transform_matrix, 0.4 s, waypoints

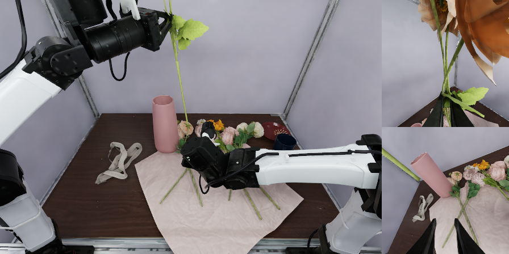R 254 -5 224, 85 31 -43, 10 -89 -44, 33. L 318 53 591, 72 -68 13, -68 -73 -1, 9. Camera -157 0 667, 77 0 -64, 0 -100 1
right matrix: 0.519 0.100 0.849 0.254 -0.330 -0.892 0.307 -0.005 0.788 -0.440 -0.430 0.224; gripper: 0.033
left matrix: -0.101 -0.683 0.723 0.318 0.077 -0.730 -0.679 0.053 0.992 -0.012 0.127 0.591; gripper: 0.009

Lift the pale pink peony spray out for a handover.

right matrix: 0.656 -0.118 0.745 0.250 -0.372 -0.910 0.183 0.002 0.656 -0.397 -0.641 0.167; gripper: 0.034
left matrix: -0.278 -0.572 0.772 0.332 0.127 -0.818 -0.560 0.128 0.952 -0.057 0.300 0.639; gripper: 0.000
